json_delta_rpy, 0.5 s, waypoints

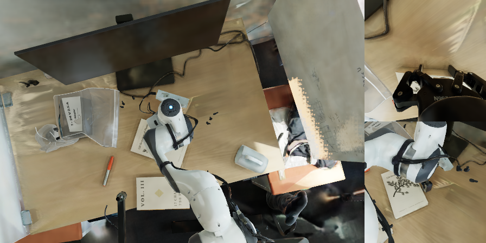R 730 234 10, -8 9 -99, -40 -92 -5, 84. Camera 617 168 1408, 9 0 -100, -11 -99 -1

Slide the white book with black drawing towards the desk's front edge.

{"arm": {"position": {"x": -1.7, "y": -2.3, "z": 3.8}, "rotation": {"roll": -1.0, "pitch": 0.2, "yaw": 0.1}, "grip": 0.96}}
